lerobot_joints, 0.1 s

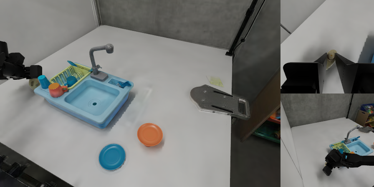R joints 38 159 127 -17 6 7, 533 397 92, 59 32 -74, 48 -88 0, 15. Camera 206 -359 576, 65 28 -71, 40 -91 1
{"j1.pos": 38.3, "j2.pos": 159.4, "j3.pos": 127.4, "j4.pos": -16.6, "j5.pos": 6.4, "j6.pos": 7.4, "grip.pos": 17}

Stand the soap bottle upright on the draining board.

{"j1.pos": 38.2, "j2.pos": 157.4, "j3.pos": 127.0, "j4.pos": -18.2, "j5.pos": 6.3, "j6.pos": 7.3, "grip.pos": 11}
